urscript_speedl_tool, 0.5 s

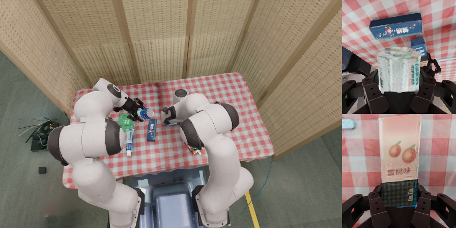R 62 1175 608, 0 100 0, 13 0 -99, 51. L -162 1004 553, 67 73 -18, 24 1 97, 64. Camera 1202, 1 87 49, 100 -1 0

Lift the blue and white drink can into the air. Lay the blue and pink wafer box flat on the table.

speedl(in_tool([0.001, 0.000, 0.000, 0.00, 0.00, 0.00]), a=5) # right
rq_move(221) # right
speedl(in_tool([-0.002, 0.000, 0.000, -0.01, -0.01, -0.01]), a=5) # left
rq_move(184) # left
